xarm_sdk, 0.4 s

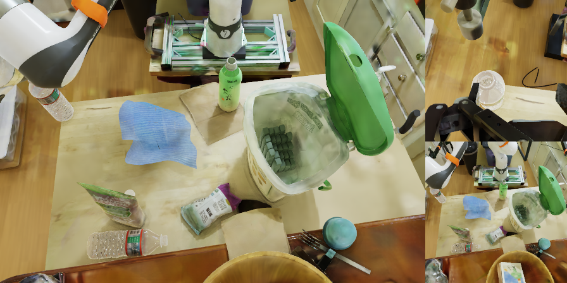R 383 -481 254, -63 -19 -76, -25 97 -3, 85. Camera 881 -47 822, -45 0 -89, 1 100 -1
arm.set_servo_cartesian([382.8, -480.9, 253.8, -177.9, -40.7, -166.7])
arm.set_gripper_position(845)

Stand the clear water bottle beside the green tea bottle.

arm.set_servo_cartesian([390.2, -510.5, 226.5, -179.8, -38.2, -159.2])
arm.set_gripper_position(849)
